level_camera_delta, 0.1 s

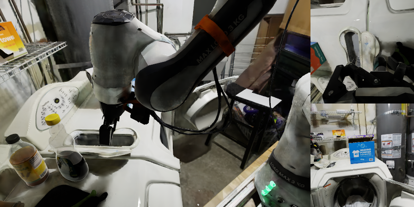R -143 347 382, -21 95 21, -10 20 -98, 83. Camera 505, -1 54 84, 100 2 0

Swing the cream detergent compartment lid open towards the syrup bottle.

R525480503502501498500
